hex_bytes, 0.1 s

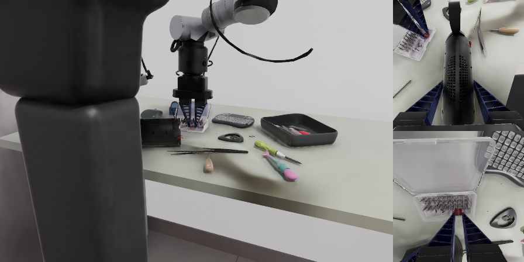R -10 279 892, 0 100 0, 96 0 -26, 18. L -150 272 774, 61 79 6, 9 1 -100, 73. Camera 300, 0 32 95, 100 0 0

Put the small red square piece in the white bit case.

801805806800800800D6B800800800800800800AEA
